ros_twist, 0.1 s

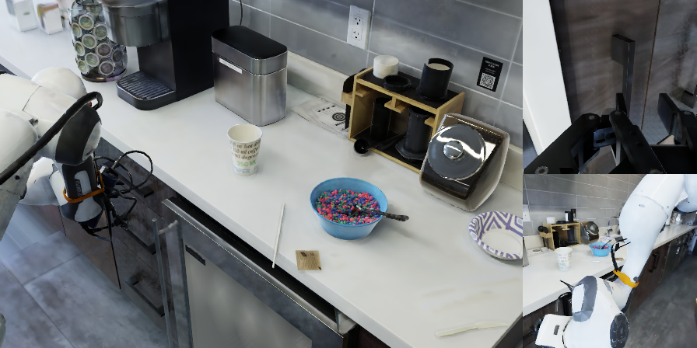R 656 318 -79, 82 3 -57, -56 17 -81, 36. Camera -214 -676 884, 69 42 -59, 52 -85 0

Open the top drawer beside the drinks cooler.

twist: {linear: {x: 0.000, y: 0.000, z: 0.000}, angular: {x: -0.01, y: 0.02, z: 0.03}}
gripper: {position: 0.036}
